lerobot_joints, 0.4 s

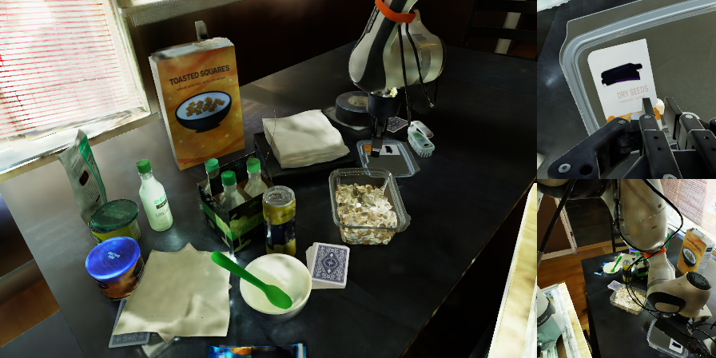R joints -23 36 -8 -126 14 161 -59, 453 -290 15, 0 0 -100, -30 95 0, 16. Camera 206 496 533, 49 -63 -60, -81 -58 -5
{"j1.pos": -22.9, "j2.pos": 36.3, "j3.pos": -8.4, "j4.pos": -125.7, "j5.pos": 13.6, "j6.pos": 161.2, "j7.pos": -58.9, "grip.pos": 19}

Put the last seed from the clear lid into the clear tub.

{"j1.pos": -22.2, "j2.pos": 33.5, "j3.pos": -9.2, "j4.pos": -127.2, "j5.pos": 13.1, "j6.pos": 159.6, "j7.pos": -58.5, "grip.pos": 0}
